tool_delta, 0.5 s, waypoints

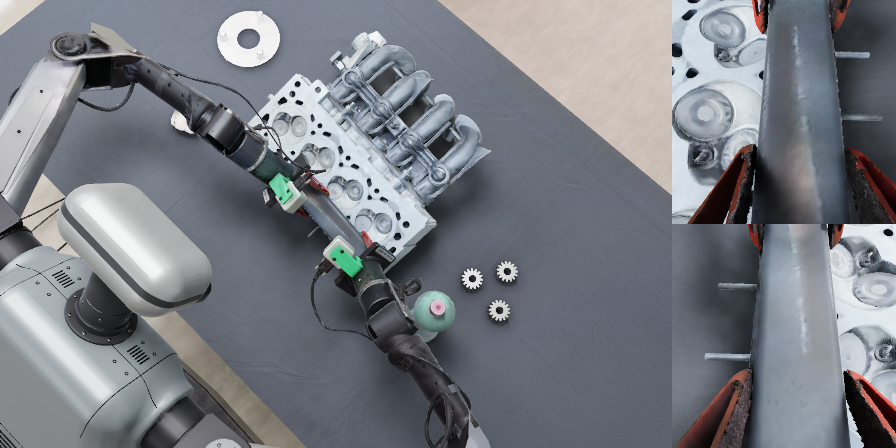R 47 1299 306, -22 64 73, 69 -43 58, 50. L -32 1300 401, 69 62 -36, -69 43 -58, 50. Camera 1424, 1 96 26, 100 -1 0

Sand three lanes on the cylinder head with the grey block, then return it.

R511506467500497501459 L527496487499498501458
